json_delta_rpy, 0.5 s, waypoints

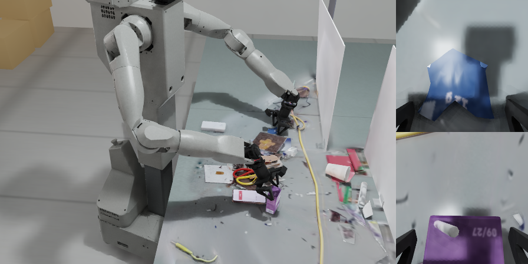R 713 -206 99, 58 0 -81, 1 -100 0, 89. L 556 398 16, -24 -18 -96, -53 85 -2, 87. Base. Head 0 57. Camera 983 -1531 1310, -36 74 -56, 90 43 0

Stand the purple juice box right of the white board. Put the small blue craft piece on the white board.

{"right": {"position": {"x": 2.7, "y": -0.9, "z": -8.0}, "rotation": {"roll": -0.2, "pitch": 0.1, "yaw": 0.0}, "grip": 1.00}, "left": {"position": {"x": 2.7, "y": -0.9, "z": -2.0}, "rotation": {"roll": -0.1, "pitch": 0.4, "yaw": -1.0}, "grip": 0.98}, "base": {"forward": -0.1, "left": 0.0, "turn_left": 0.0}}
